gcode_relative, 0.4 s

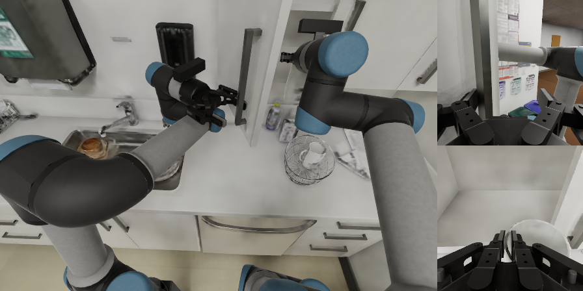R 572 -201 621, 90 -4 -44, -5 -100 0, 9. L 339 -6 584, -60 -80 -1, -80 60 0, 79. Camera -52 27 897, 67 0 -74, 3 -100 3

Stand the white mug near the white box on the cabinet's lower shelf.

T1 G91 G1 X4.3 Y18.7 Z37.2 A0.0 B0.2 C1.7 S0.1
